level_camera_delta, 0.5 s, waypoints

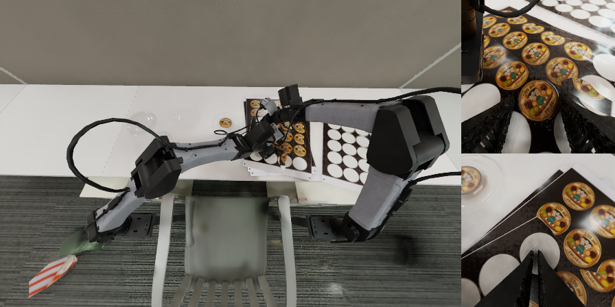R 168 542 422, -42 81 41, 70 0 71, 9. L 190 542 289, 68 63 37, 48 0 -88, 68. Camera 562, 0 91 40, 100 0 0

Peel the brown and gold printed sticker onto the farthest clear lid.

R503507498498501499499 L499506495499500503488
